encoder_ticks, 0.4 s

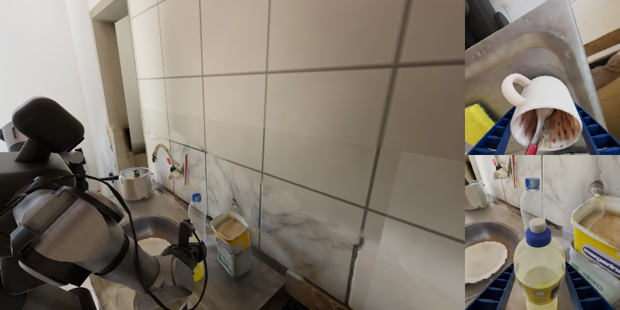R joints -47 -106 94 -107 -49 -47 -68, 368 -304 158, 67 67 -31, 71 -71 0, 59. L joints -54 117 -98 -99 125 38 -41, 190 555 53, 6 -4 -100, 39 92 -1, 75. Camera 16 -883 698, 66 69 -30, 73 -69 0
1514,838,3115,832,1490,1511,1271,59,1431,3382,931,927,3473,2477,1581,75

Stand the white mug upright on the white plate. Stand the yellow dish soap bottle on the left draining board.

1488,793,3085,642,1322,1553,1113,18,1408,3470,1097,716,3244,2601,1306,34
